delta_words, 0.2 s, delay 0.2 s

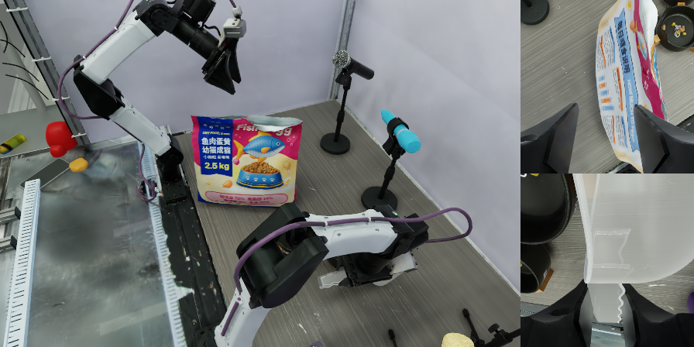R 196 756 393, -3 98 20, 20 21 -96, 26. L -66 479 797, 79 59 -18, -21 -1 -98, 50. Camera 843, 0 72 70, 100 0 0

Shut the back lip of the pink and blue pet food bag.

R right 15 down 33 near 38 tipnear 11 ccw 6 tipright 2 close 26 L down 1 tipaway 0 open 1
